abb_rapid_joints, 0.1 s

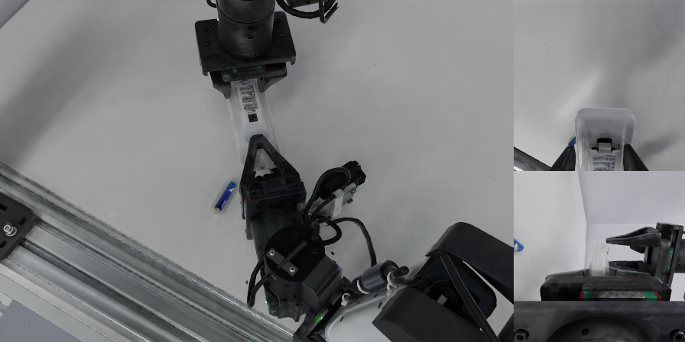R joints 78 133 55 77 37 90, 212 84 95, 76 65 -2, 2 1 100, 22. L joints -45 113 97 -74 -2 -86, 271 141 118, 2 5 -100, 64 -77 -3, 37. Camera -101 -81 703, 42 23 -88, 49 -87 1
T_ROB_R: MoveAbsJ [77.6,133.1,55.4,76.6,37.3,90.4], vmax, fine, tool0;
T_ROB_R: g_MoveTo 21.6;
T_ROB_L: MoveAbsJ [-44.9,113.4,96.9,-73.9,-2.4,-85.6], vmax, fine, tool0;
T_ROB_L: g_MoveTo 36.7;

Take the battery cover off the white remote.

T_ROB_R: g_MoveTo 0.0;
T_ROB_L: MoveAbsJ [-45.1,113.3,96.3,-72.6,-2.0,-85.7], vmax, fine, tool0;
T_ROB_L: g_MoveTo 35.6;
